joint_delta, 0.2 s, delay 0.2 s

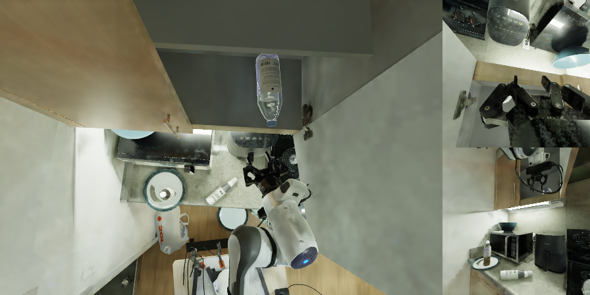R joints -5 -12 -13 -95 24 131 -36, 623 -164 657, 80 8 -60, -14 99 -5, 61. Camera 533 -22 1406, 19 -3 -98, -14 -99 1

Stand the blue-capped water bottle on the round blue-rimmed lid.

R476616502677430527680497
